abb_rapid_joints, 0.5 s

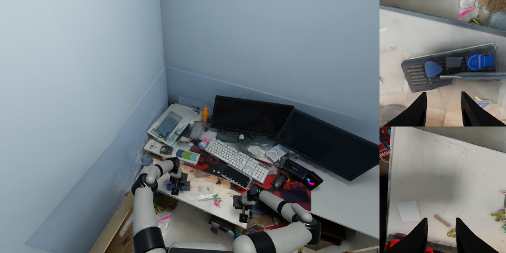R joints -62 63 -87 -96 -60 -39 -34, 326 -269 98, 0 -1 -100, 9 100 -1, 26. L joints -78 14 -104 -56 -42 -45 -24, 442 103 117, 0 -2 -100, 13 99 -2, 33. Camera -56 48 1259, 65 1 -76, 5 -100 3
T_ROB_R: MoveAbsJ [-62.0,62.8,-87.4,-95.6,-59.6,-39.1,-34.1], vmax, fine, tool0;
T_ROB_R: g_MoveTo 26.5;
T_ROB_L: MoveAbsJ [-77.8,14.1,-104.4,-56.3,-42.0,-45.1,-23.8], vmax, fine, tool0;
T_ROB_L: g_MoveTo 32.6;

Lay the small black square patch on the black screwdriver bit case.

T_ROB_R: g_MoveTo 27.1;
T_ROB_L: MoveAbsJ [-77.7,13.8,-104.8,-56.2,-41.7,-44.9,-24.6], vmax, fine, tool0;
T_ROB_L: g_MoveTo 33.1;
